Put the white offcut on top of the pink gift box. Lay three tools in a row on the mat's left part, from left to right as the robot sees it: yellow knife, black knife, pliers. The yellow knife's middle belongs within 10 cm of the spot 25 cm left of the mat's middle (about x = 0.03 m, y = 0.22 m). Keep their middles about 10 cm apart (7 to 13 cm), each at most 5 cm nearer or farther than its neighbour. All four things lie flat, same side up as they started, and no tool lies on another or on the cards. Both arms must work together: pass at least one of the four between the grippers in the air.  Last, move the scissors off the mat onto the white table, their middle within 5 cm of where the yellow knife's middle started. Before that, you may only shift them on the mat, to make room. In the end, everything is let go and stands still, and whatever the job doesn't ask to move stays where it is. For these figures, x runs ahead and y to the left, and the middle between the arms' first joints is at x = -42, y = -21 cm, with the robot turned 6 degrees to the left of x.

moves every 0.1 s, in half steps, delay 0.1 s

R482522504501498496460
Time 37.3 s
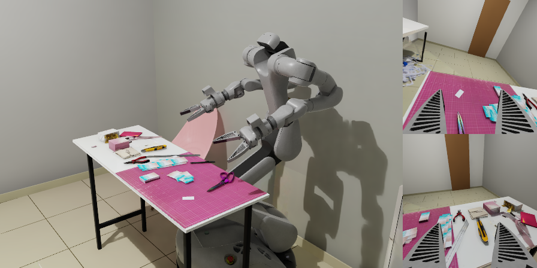C521 R473669757413537468466501594118e630628792 L515671636413539470456466583119e663625706

R461546508505496493460
R456546504504496495460
R455542501502494494477
R453548502503494492486
R454542503502496494500
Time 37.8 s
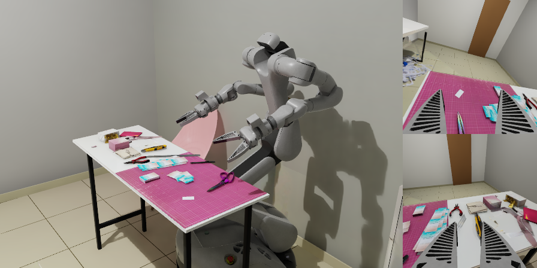C521 R463682759417544466463500593052e619642794 L515671636413539470456466583119e663625706

R454542503502496494500
R452550504505494493500
R456544504505494493500
R456542504505494493500
R454544505502496494500
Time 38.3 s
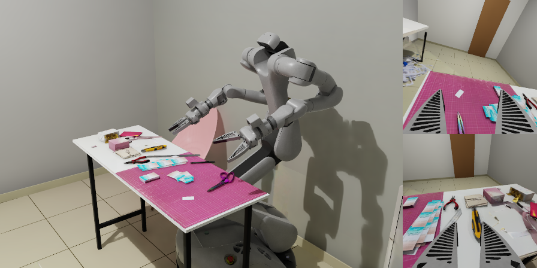C521 R453694760421551465459500591052e604654796 L515671636413539470456466583119e663625706

R456542504502496494500
R474524501
R478516503503498499500
R480522503501498496500
R478522503
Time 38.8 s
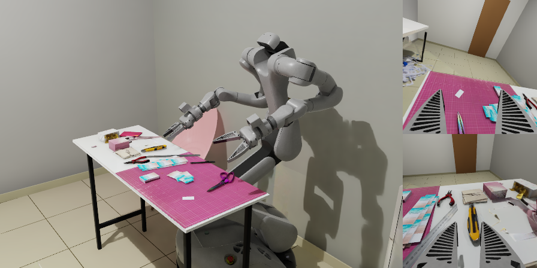C521 R446702761424554464457500590052e594659799 L515671636413539470456466583119e663625706

R482516502501498496500
R485512501e477506511
R487510502
R488510504503498499500
R487506500
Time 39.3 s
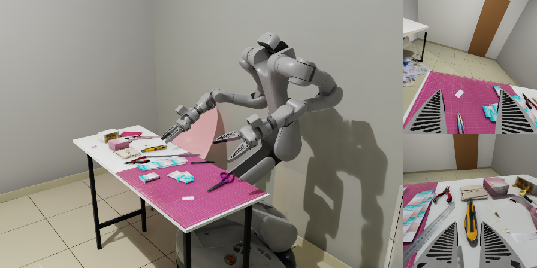C521 R443706762426556463455500589052e589661800 L515671636413539470456466583119e663625706

R490506499
R492508499
R492502497
R495498496
R495496496
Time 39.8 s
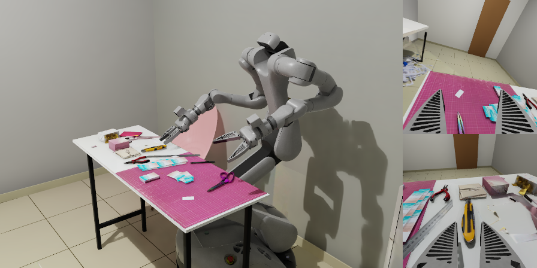C521 R442708763426557464455499589052e587661801 L515671636413539470456466583119e663625706

R497496497
R498496495
R497496497
R497498497
hold
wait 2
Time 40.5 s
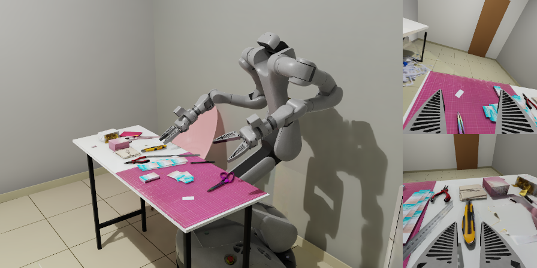C521 R441707762426556463455499589052e585662800 L515671636413539470456466583119e663625706

R482514490
R463528478501502498500
R466530488
R480532497
R490526503
R495514502
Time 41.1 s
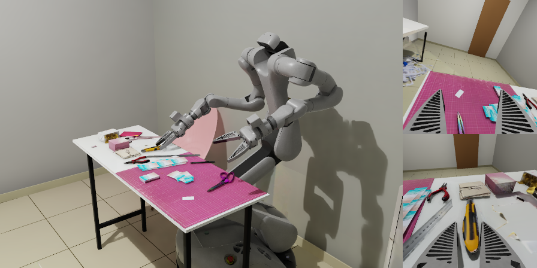C521 R436715758427557463455500589052e581664798 L515671636413539470456466583119e663625706

R497506503502502501460
R499502504500502500460
R499500504500502500466
R499500504500502500466
R499500504500502500466
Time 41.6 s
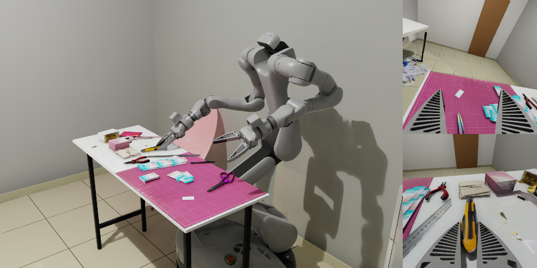C521 R436715758426557464456500590035e581664798 L515671636413539470456466583119e663625706

R499486504
R501472504
R501452503
R500438500
R498460499
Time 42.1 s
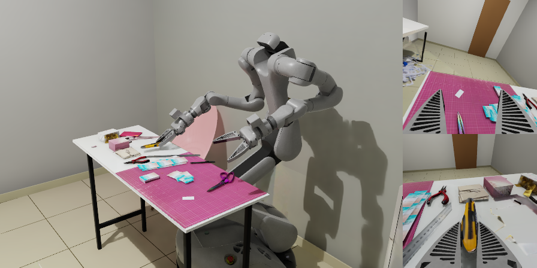C521 R436707759426557464456500590035e581664798 L515671636413539470456466583119e663625706

R500486500
hold
hold
hold
hold
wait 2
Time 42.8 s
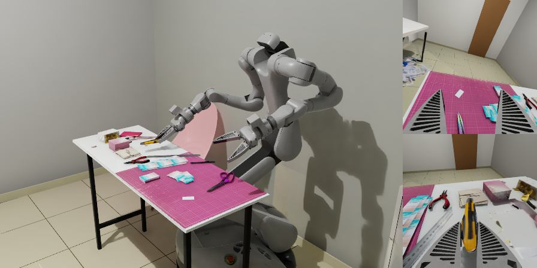C521 R436705759426557464456500590035e579664799 L515671636413539470456466583119e663627704

R509498474500486500490 L484506509496516499460
R517492447500470500490 L466512520491532497460
R516490438501464503490 L452514528491538497460e501560382
R514488437501464503490 L452512528491540497478e497556370
R515486433499464502490 L455514526487540495488
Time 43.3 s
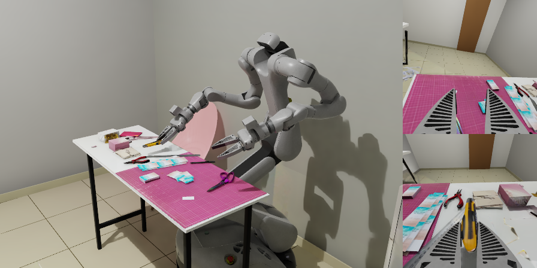C521 R440704748436557449437500578035e574663806 L508675640409540489477473594053e662635688

R514484435499464502490 L452514528489540496500
R514486435501464503490 L453514526489540496500
R512484436501464503490 L455512525489540496500
R512484436499466502490 L456512523489538496500
R510482436499466502490 L457514521489538496500
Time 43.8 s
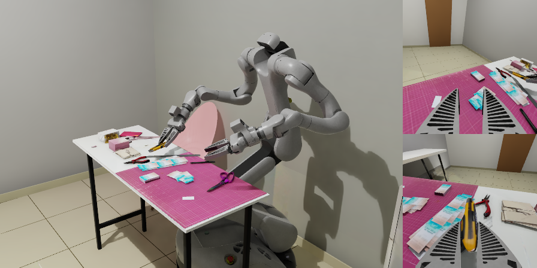C521 R446701731456557431416501555035e561660814 L497679647412544516510483598052e653643659

R511484434501464503490 L457514521487540495500
R507482437501464504490 L457514521487540495500
R507484439499464504490 L457514519487538495500
R507486437499466504490 L457510514487538495500
R506486436499466504490 L456510512487538495500
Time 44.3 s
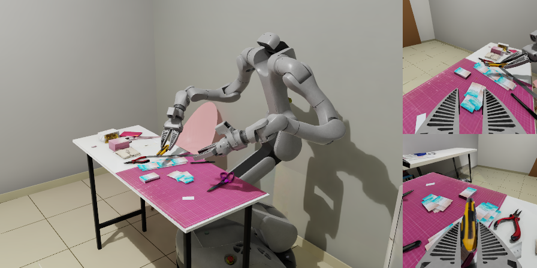C521 R452700714480557420403501525035e544657815 L488684655425551542543490590052e636641632

R505486438499464504490 L454510509486538497500
R502486441501466504490 L452508509485538499500
R500486439500466506490 L451506506485536499500
R501486437498466506490 L450502504485536499500
R502484435499466504490e417474454 L449500501485536499500
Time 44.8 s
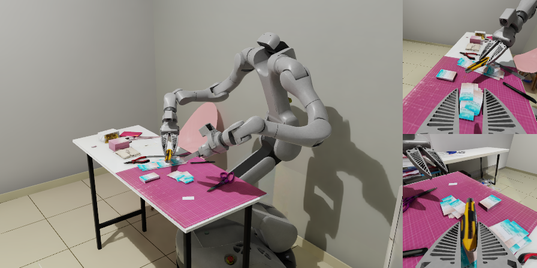C521 R457700699506557418400501493035e527654808 L479689662445558560571494570052e612634614

R501484437499468504490e419468454 L448496497487534500500
R492478451498474506490 L451490495489528502500e404456471
R493480459496478505490 L457488495490520503500e423458477
R497488473497486503490 L472484490494510504500
R498492476499490502490e467476491 L478488496495510502500
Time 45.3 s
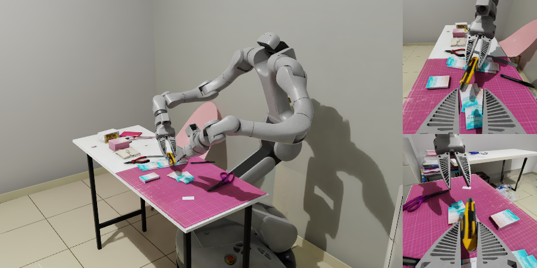C521 R459699688523557421404500472035e512649798 L471690663460564566585498553052e590626607

R504498476499488502490e464472494 L487502506496514499500
R488490485500490506490 L480496503497512501500e458472492
R488488485499492504490 L482494502497508501500e466466488
R502494484499492502490 L482490491495506502500
R503498484499492502490e477480494 L485494495497506501500
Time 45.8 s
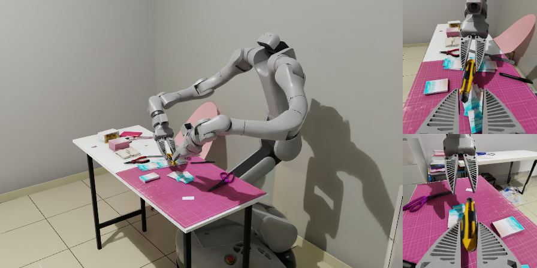C521 R460698684529557423406500465035e507645794 L469691665467566567589498545052e582621606

R505498487499492502490e475476498 L489498500497506501500
R486492491499494504490 L490500505497506501500e474476495
R491492488 L492500506498508499500e473470493
R501496490 L487490489
R503498497e491490501 L492488493
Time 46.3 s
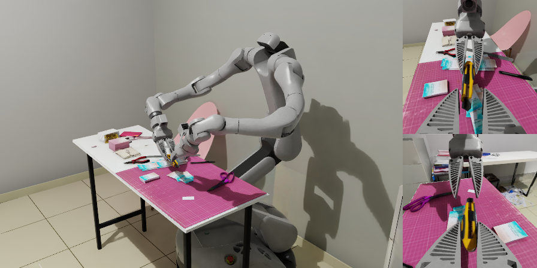C521 R460698681532557424408500461035e503643792 L466692665471568568591499541052e577618605

Re492490504
R494496500
R497496497
hold
hold
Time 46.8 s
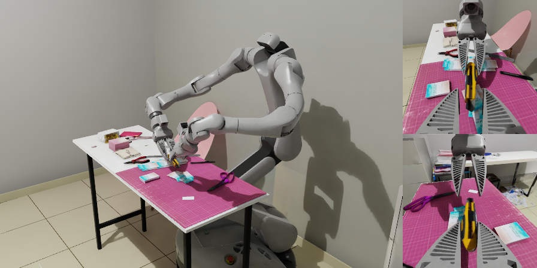C521 R461698681533557424408500460035e503642793 L467692665471567568591499540052e576618605

hold
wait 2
L494512511
L489524519
L487524519
L486520514e482494502
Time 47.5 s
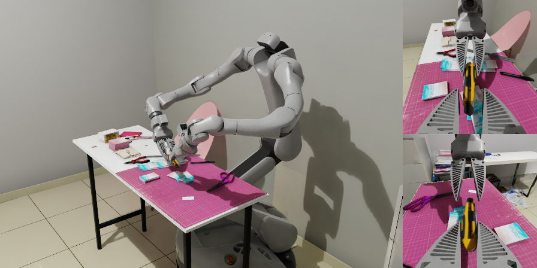C521 R461698681533557424408499460035e503642793 L466695668472567569592498540052e575618606

L490518511e483488500
L487504502499500504500
L489504500
L492510504
L492510506
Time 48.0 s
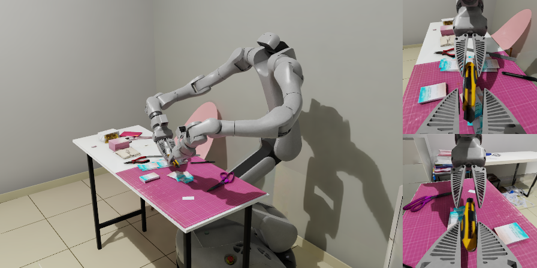C521 R461698681533557424408499460035e503642793 L465698671472567569592499539052e573618606

L492508504e485488499
L496508501498502499494e486486497
L490500492497500501494
L493500495499500502488
L498504499500500500488
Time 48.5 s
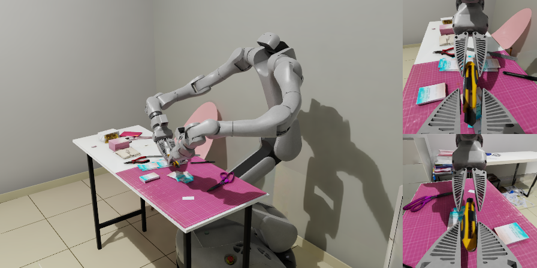C521 R461698681533557424408499460035e503642793 L464699671472567569592499539041e571617606

L498504499500500500488
L500504500500500500488
L500502500500500500488
L499502502500500500488
L498502499500500500494
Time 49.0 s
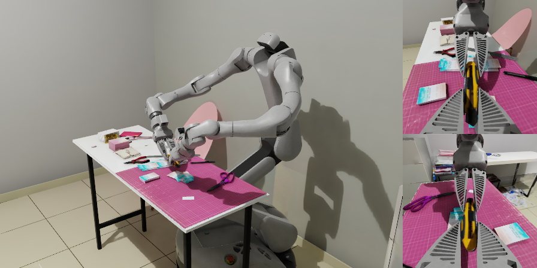C521 R461698681533557424408500460035e503642793 L464699671472567569592498539029e571617606

L500502500500500500494
L500500500498500499494
L500500500498500499504
hold
hold
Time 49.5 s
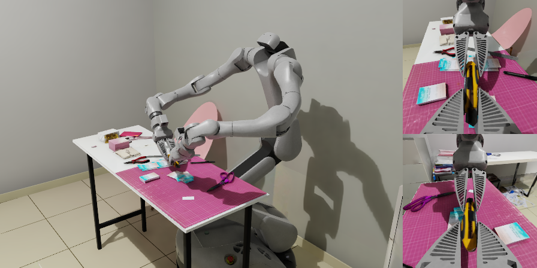C521 R461699681533557424408500460035e503642793 L464700671472567569592498539029e570617607

hold
R500500500500498500522 L500502500500500500490
R500500500500498500522
R498498499500500500520
hold
hold
